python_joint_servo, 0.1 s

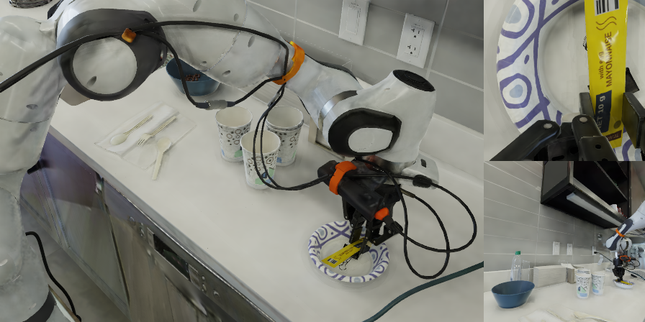R joints -20 27 -12 -102 4 122 -21, 529 -324 39, -14 2 -99, 19 98 0, 26. Camera -94 -645 782, 54 56 -63, 72 -70 -1
arm.servo_j([-0.351, 0.474, -0.205, -1.776, 0.064, 2.123, -0.364])
arm.gripper.move(0.026)

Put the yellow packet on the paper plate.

arm.servo_j([-0.351, 0.465, -0.205, -1.785, 0.068, 2.125, -0.366])
arm.gripper.move(0.000)
